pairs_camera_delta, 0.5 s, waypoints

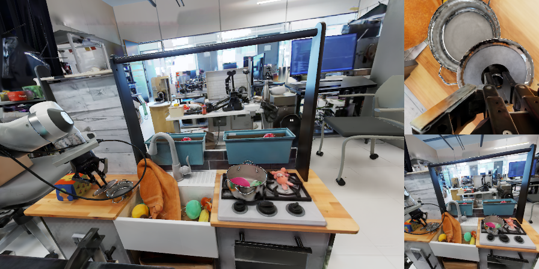R -399 198 654, 42 86 28, -73 51 -46, 18. Camera 423, -11 -93 -35

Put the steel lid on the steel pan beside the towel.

position x=+0 y=-30 z=-21 rotation rx=+6.7 ry=+9.5 rz=+19.8 grip=-18
